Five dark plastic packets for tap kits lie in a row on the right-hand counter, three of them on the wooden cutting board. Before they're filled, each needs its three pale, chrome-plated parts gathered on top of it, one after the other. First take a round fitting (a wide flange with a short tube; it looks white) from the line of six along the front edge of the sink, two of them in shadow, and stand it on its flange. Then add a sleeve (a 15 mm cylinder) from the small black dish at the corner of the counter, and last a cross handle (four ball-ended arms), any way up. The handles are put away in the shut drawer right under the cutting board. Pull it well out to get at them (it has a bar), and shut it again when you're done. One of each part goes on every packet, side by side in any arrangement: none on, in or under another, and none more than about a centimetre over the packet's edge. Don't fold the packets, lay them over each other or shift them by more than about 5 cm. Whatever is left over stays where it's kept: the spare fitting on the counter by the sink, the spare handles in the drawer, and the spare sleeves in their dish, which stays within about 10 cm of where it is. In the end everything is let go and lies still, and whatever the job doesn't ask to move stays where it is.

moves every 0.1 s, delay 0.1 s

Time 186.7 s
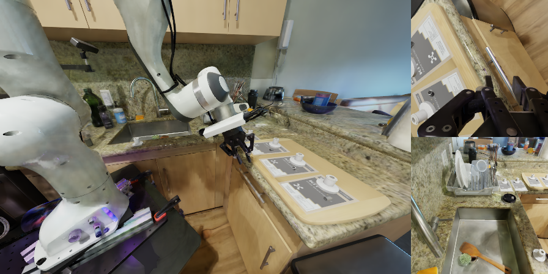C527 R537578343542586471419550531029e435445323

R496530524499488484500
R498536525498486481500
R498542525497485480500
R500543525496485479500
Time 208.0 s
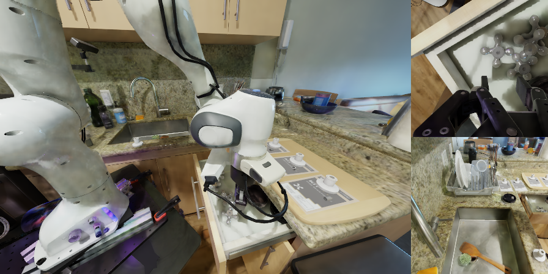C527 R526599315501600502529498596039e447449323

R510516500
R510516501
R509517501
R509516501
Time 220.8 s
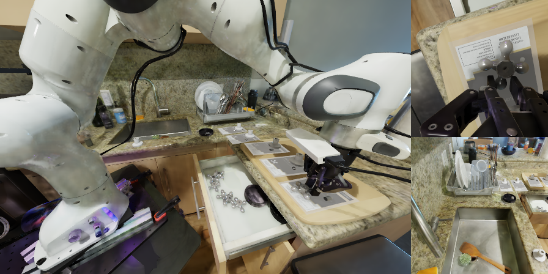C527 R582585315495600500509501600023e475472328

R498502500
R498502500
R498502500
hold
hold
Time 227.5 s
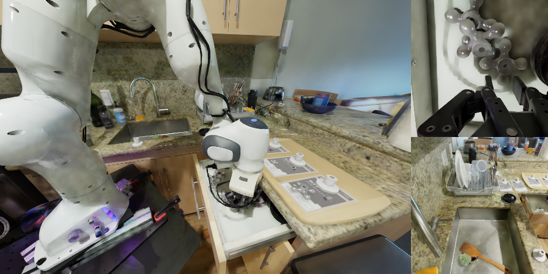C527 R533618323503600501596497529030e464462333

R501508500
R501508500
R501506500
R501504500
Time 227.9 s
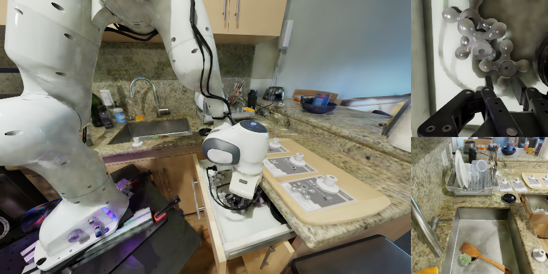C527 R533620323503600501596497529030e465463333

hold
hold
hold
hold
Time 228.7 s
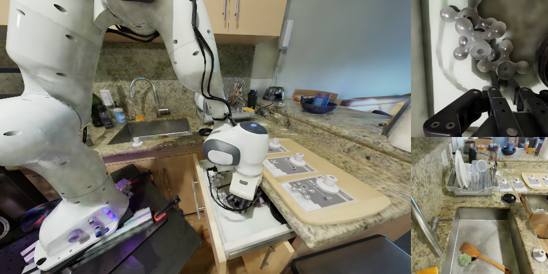C527 R534621323503600501596497529015e466464334

R500500500500500500485
R500500500500500500485
R500500500500500500485
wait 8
R498497498
R496494496
R495489494
R493485493
R493477494
R492470496
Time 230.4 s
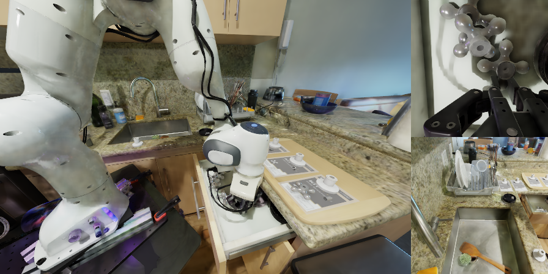C527 R534620322503600501596497528015e465463333

R491455499500497501490
R490442503500495502490
R488429506500488502490
R486420507501483503490
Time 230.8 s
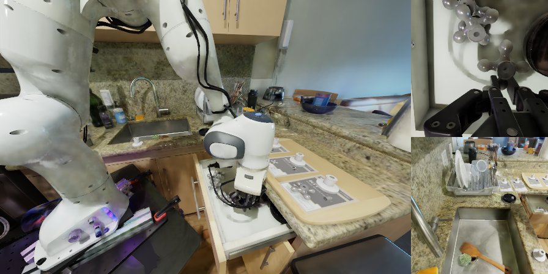C527 R536611320505600500594496533015e460458331

R483417506501479503490
R482416505501477503490
R483418504500475503490
R484421505500474503490
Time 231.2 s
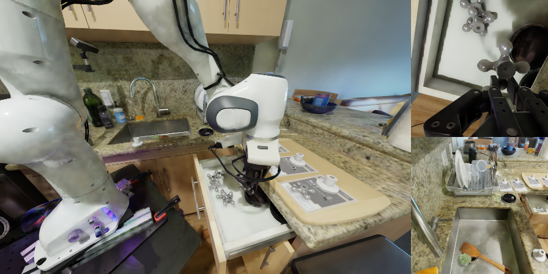C527 R537588321504600500585497552015e445449325

R497438510500475502490
R511454515499477502490
R511474512498483502490
R519489515497484503490
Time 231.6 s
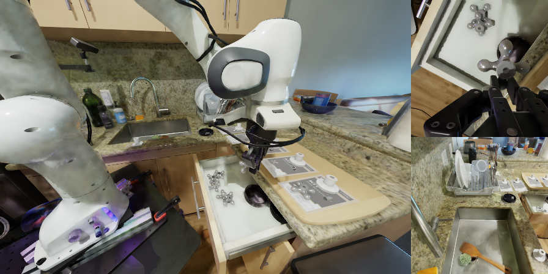C527 R539570325504600503570495571015e435444318

R526499517497484503490
R533503520497483504490
R539505523497482504490
R543505525497482504490
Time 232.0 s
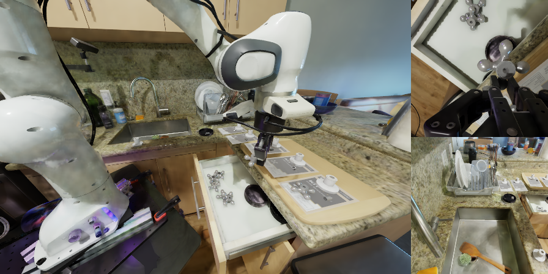C527 R546567330504600503557495582015e439446322

R543504524497482503490
R544504524497482503490
R544503523497482503490
R543503521497483503490
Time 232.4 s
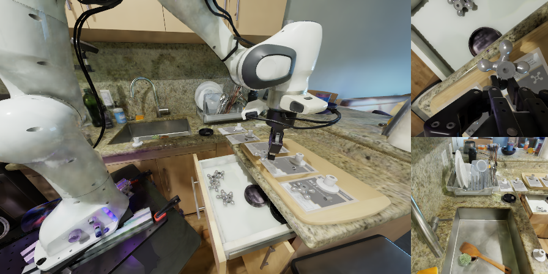C527 R559568338504600502541497591015e449451329

R543502521498483503490
R543503521498482503490
R537513518498485503490
R530521513498489503490
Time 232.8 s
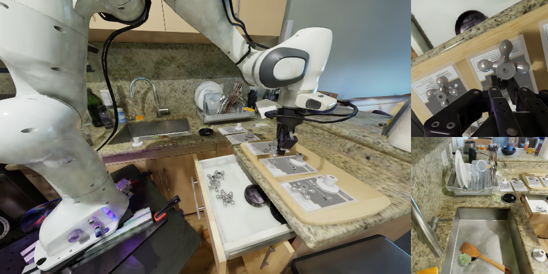C527 R571569345503600501524498597015e458458334

R520521508498494503490
R511522503498497503490
R505519500
R502516499
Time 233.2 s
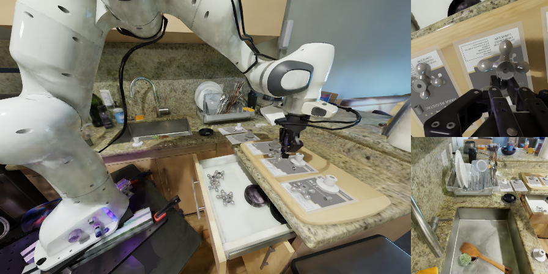C527 R577576348502600500517500599015e465464337

R501514499
R501511499
R502509500
R502508500
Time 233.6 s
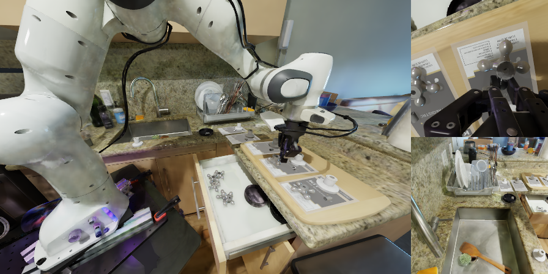C527 R576581348500600500516500599015e467467337

R502506500
R502506499
R502507499
R502505499
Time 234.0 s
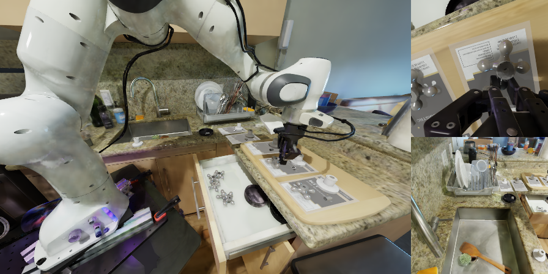C527 R577583348500600500516500599015e468468338

R502503499
hold
hold
R501498500
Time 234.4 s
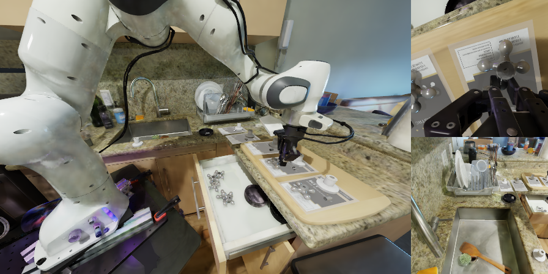C527 R577585348500600500516500599015e469469338

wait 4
R499502499
R499504499
R499504499
R499503499
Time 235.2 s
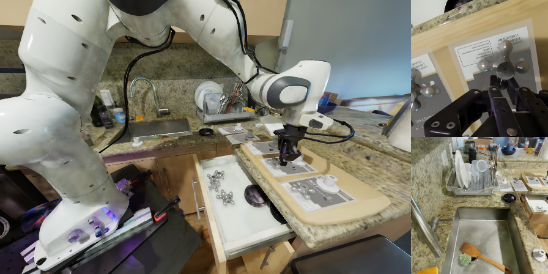C527 R577585348500600500516500599015e469469338

R500502500500500500515
R500501500500500499515
R500501500500500499515
R500501500500500500507
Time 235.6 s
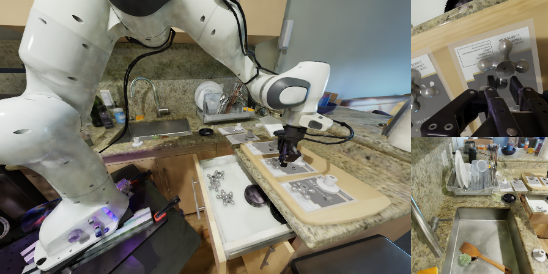C527 R577585348500600500516500599026e469469338

R498501500
R498501500
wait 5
R499490500
R499481500
R492466502500499500510
R486453505500498500510
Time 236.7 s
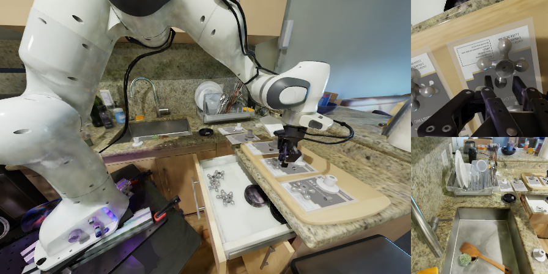C527 R577585348501600500516500599030e469469338

R471458509500494501507
R457470513499491501500
R447484515499488502500
R441493516499487502500
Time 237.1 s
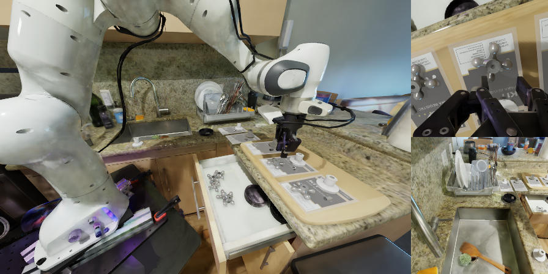C527 R573575351501600501512499599040e463462336

R442496516499486501500
R445496515499486499500
R446495514499485499500
R446494514500485499500
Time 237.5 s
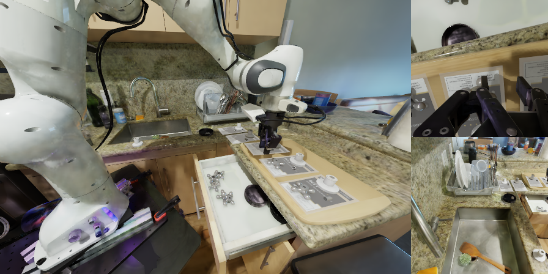C527 R560575357499600501501499600040e456457336

R447493513500486499500
R448493513500486498500
R448493514500485498500
R449494514500485498500
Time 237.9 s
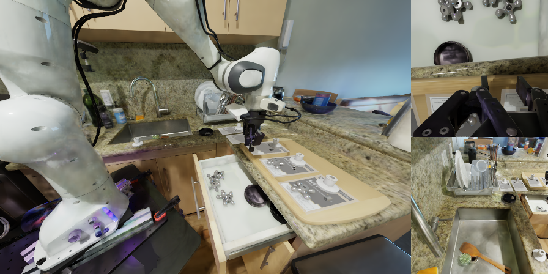C527 R545575363498600500486499599040e447451333

R449495514500485498500
R450496514500486498500
R451496513501486498500
R459506512501486498500
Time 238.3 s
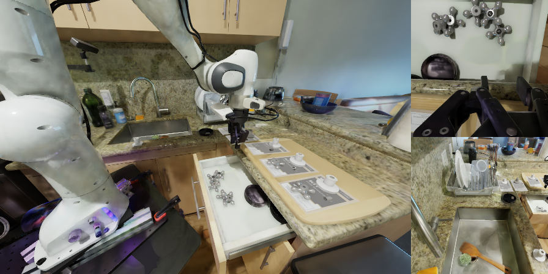C527 R531575369498600500473499596040e439447330

R466516510501486498500
R482530506500486498500
R495539503500486499500
R505544501500486499500
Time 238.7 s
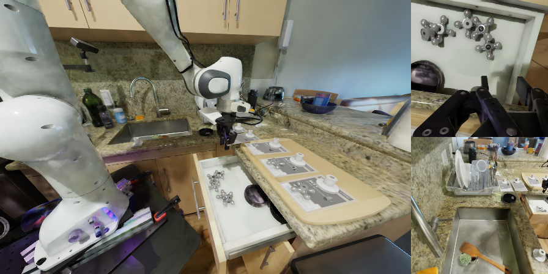C527 R522579373498600501462499593040e436446329

R510545502500488500500
R511541502500490500500
R512534503501492500500
R513523504501494499500
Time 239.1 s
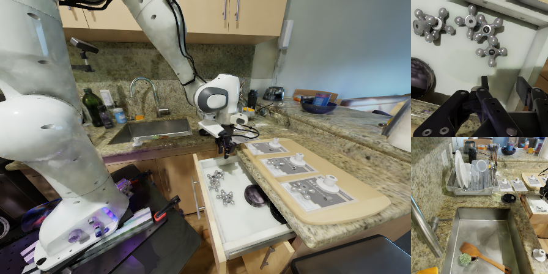C527 R521593372498600500450499587040e442449335

R513518504501496499500
R511514503
R510513503
R509512503
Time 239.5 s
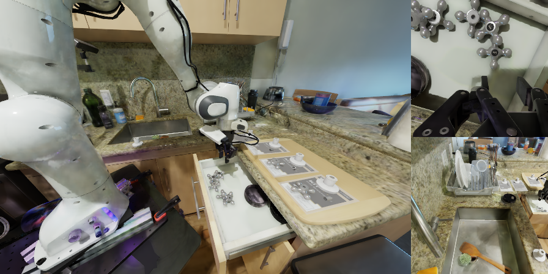C527 R522599373499600500447499585040e446452338

R509510503
R509510503
R509510503
R508510503
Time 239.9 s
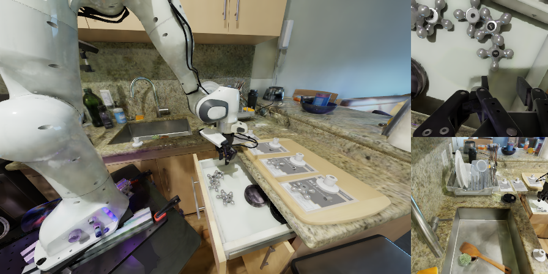C527 R522602373499600500447499584040e448454340

R508507502
R508505502
R509502502
R509501502
